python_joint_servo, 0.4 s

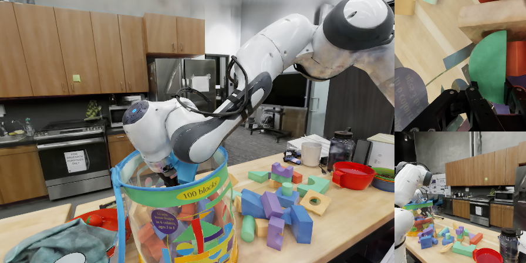R joints 10 36 42 -98 -57 105 39, 532 351 123, 29 -45 -85, -49 69 -53, 31. Camera 20 620 461, 81 -54 -24, -56 -83 -4
arm.servo_j([0.167, 0.634, 0.730, -1.718, -1.003, 1.829, 0.689])
arm.gripper.move(0.031)

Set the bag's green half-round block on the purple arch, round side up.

arm.servo_j([0.236, 0.560, 0.819, -1.579, -0.899, 1.610, 0.636])
arm.gripper.move(0.000)
